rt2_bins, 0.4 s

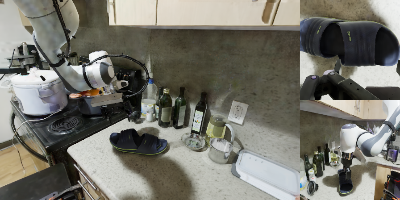R 472 227 141, 17 -17 -97, -73 64 -24, 87. Camera 174 -359 559, 58 70 -41, 78 -62 3

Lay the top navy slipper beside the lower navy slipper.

0 127 128 129 129 127 128 1
